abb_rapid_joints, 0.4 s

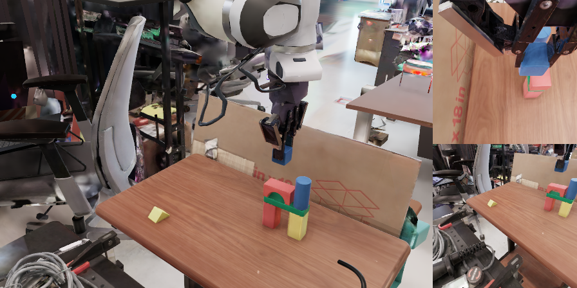R joints 20 30 -25 -104 16 133 74, 654 -27 173, 2 1 -100, -100 -8 -2, 30. Camera 52 -398 546, 66 60 -46, 67 -74 0
MoveAbsJ [20.0,30.0,-24.7,-104.3,15.6,132.8,73.8], vmax, fine, tool0;
g_MoveTo 29.7;

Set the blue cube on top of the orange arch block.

MoveAbsJ [19.8,29.0,-24.8,-108.5,15.1,136.2,71.5], vmax, fine, tool0;
g_MoveTo 0.0;
